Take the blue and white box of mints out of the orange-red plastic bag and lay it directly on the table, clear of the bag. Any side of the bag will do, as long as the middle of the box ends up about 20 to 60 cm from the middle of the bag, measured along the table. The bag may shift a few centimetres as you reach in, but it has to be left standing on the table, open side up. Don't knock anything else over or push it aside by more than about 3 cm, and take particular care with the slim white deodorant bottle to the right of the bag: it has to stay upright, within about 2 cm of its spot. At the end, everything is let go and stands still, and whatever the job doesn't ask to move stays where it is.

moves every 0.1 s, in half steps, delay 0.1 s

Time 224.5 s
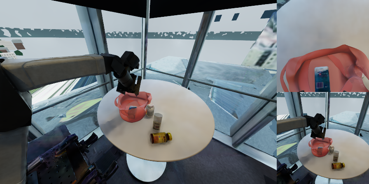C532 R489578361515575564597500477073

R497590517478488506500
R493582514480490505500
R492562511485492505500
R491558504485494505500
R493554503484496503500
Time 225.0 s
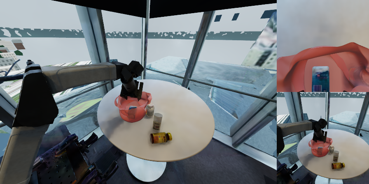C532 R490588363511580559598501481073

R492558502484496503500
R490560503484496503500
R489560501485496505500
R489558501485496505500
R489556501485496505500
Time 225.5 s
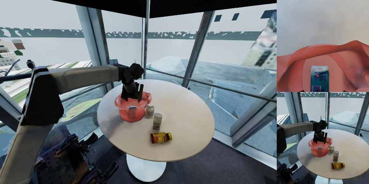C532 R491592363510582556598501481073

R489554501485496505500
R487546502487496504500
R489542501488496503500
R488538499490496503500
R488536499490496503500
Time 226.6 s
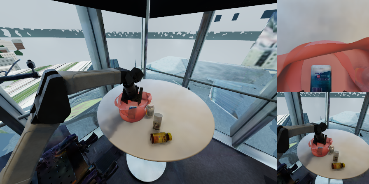C532 R490598364508585552599500483073

R495506494
R496506495
R496504495
hold
hold
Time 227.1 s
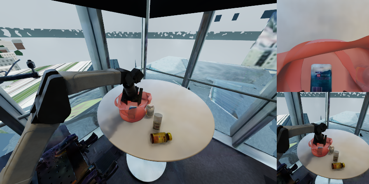C532 R489599364508586551599501483073

hold
R500496500
R500496500
R497520512501502502500
R494546525
R494572529
R490594525497504504500
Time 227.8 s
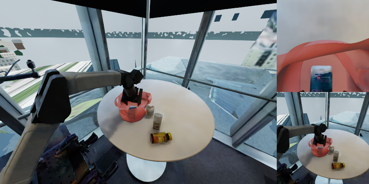C532 R489602366509585553599499484073

R491598513495504507500
R496586506496506506500
R500560504497506504500
R502544504499506503500
R500536500497506504500
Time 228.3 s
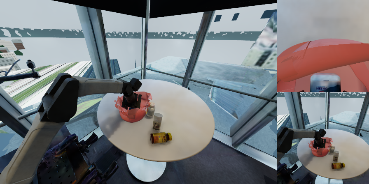C532 R488615369508585552599500485073

R500536496496506506500
R501528497497504504500
R502520499
R502520499
R502520499
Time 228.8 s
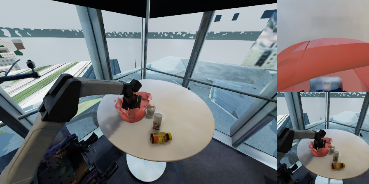C532 R488617369508585551599501484073

R501518497
R501512497
R501508497499502503460
R501506497499502503460
R502496499498502501460
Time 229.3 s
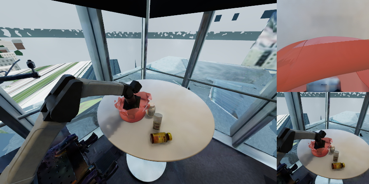C532 R488619369508586551598501483057

R503490501500500500460
R505462511500500500460
R505434520500500500460
R510390526511500495490
R516346534523500489490
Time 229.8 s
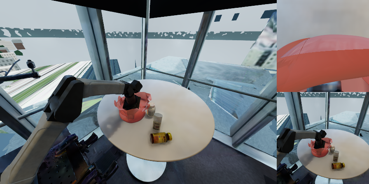C532 R487617367504589546598505482055

R515358535525500488490
R511332523530498488490
R506352517526498490490
R506316513534498488490
R510330517533498486490
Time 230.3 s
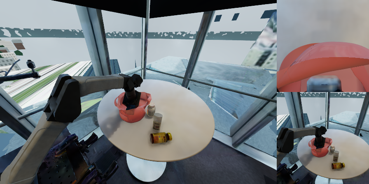C532 R487607368505587548598505481055

R510350515532498487490
R510340502532498487490
R507324483532500487490
R509334487530500488490
R511350499531498485490
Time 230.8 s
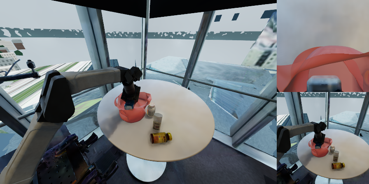C532 R487594367506584554598506481055

R507362501529498486490
R499370494525496488490
R500378496523496489490
R504380498524498486490
R506384504524498486490
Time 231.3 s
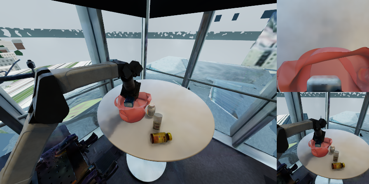C532 R487588366506583556598506481055

R505392502523498487490
R505396502523498487490
R504400500521498488490
R503408501519498489490
R501430502514498491490
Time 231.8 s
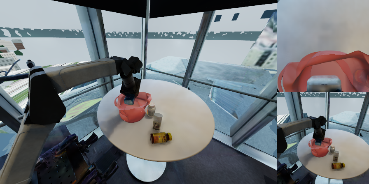C532 R488581366508579561598504481055

R498464501506498495490
hold
R499520498
R500520500
R500520500
R500520500
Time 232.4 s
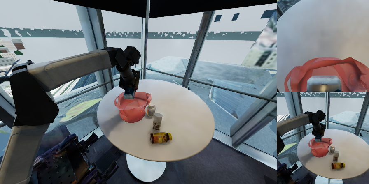C532 R488572366511575566598501482055

R500518500
R500518500
R500518500
R502518499
R502518499
R476520514495496503490
R449522529495494503490
R453516527495496503490
R439508538496494502490
R433498541498496501490
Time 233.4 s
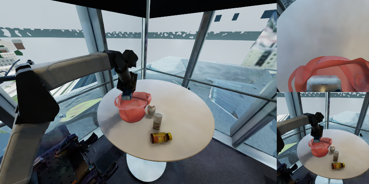C532 R482576369507577563599502486055

R426500544497496499490
R439500536
R440496537500498500490
R439496536498500501490
R430498544497498499490
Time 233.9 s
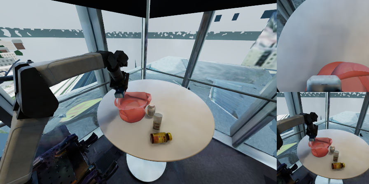C532 R469578377503579561600502492055

R441498539
R443504543500498500490
R446504546500500500490
R439506554500500500490
R449500547
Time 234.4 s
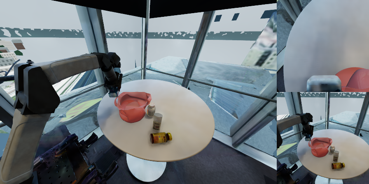C532 R456583384500582557600503497055

R452506547504500498490
R458512551504500498490
R456522561505500497490
R462516551
R468524549505500497490
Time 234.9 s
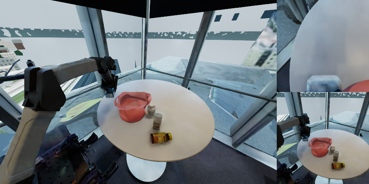C532 R447590391497583555600503501055

R478530551505502497490
R479544554505502497490
R481534544
R481536538504502498490
R483540535504502498490
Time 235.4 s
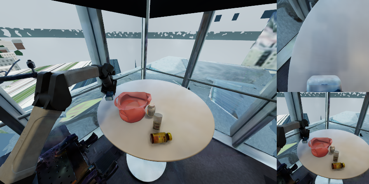C532 R443602398496584554600503503055

R484554536502502499490
R484572523496502500490
R486582513491502500490
R489562510493504499490
R491544509
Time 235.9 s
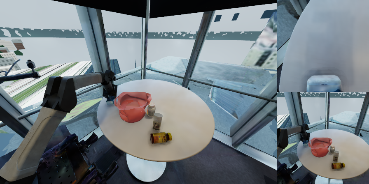C532 R442616402496586551600503503055

R492520511
R491508509
R487510502
R488508503
R488506503
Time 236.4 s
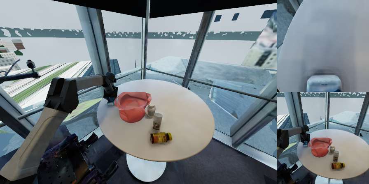C532 R442619402497586551600502503055

R487506502
R489506501
R493506499
R493494495496498502520
R495480489498498501520
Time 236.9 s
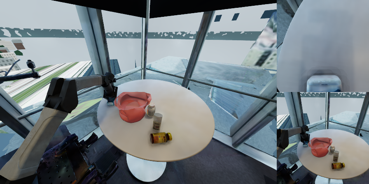C532 R442619403499586551600501501055

R495446480498498501519
R498412477
R500376473506500499500
R501338479516500497500
R506350495521500497500
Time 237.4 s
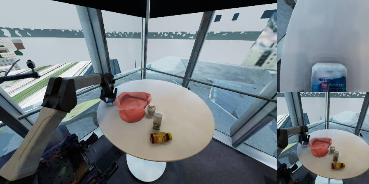C532 R439617396496590543600504501074

R506372495518500496500
R504402489513500498500
R505424493510500497500
R508426503513500498500
R507424505514498498500
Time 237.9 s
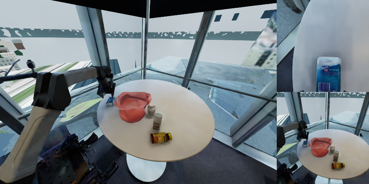C532 R438606393497590544600503501074

R510424511516498497500
R511424513518498496500
R511422513518498496500
R510432511516498497500
R508450507513500498500
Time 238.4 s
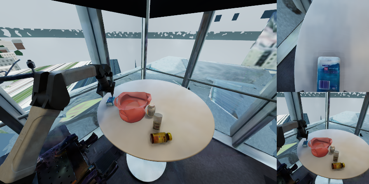C532 R438601394497588547600503501074

R505478502
R504504498
R504516498
R504516498
R504516498
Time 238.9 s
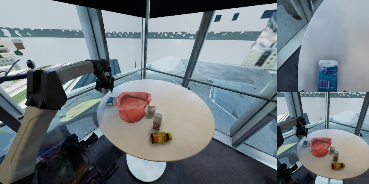C532 R438594395497586551600502502074

R504514498
R504514498
R504514498
R502514499
R500514500
R500514500
R500514500
R500514500
R500512500
R500510500
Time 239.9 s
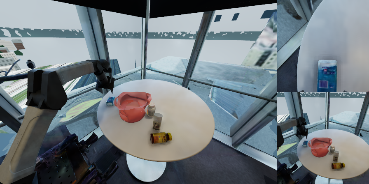C532 R439595395497586551600502502074

R500504500
hold
hold
hold
hold
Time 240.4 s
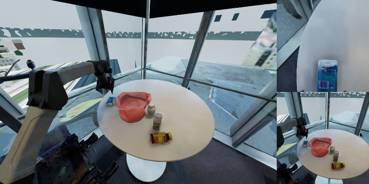C532 R439596395497586550600502502074

hold
hold
